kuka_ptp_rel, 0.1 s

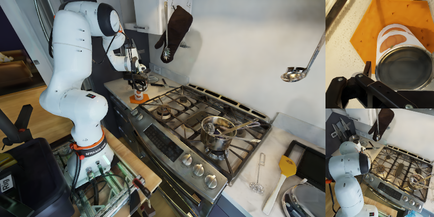R joints 26 24 7 -118 -6 151 4, 527 342 97, 11 8 -99, -54 84 0, 89. Camera -70 -517 630, 59 56 -59, 68 -73 -1

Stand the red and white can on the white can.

PTP_REL {A1 -0.27, A2 -1.35, A3 0.30, A4 0.04, A5 0.49, A6 -1.46, A7 -0.40}
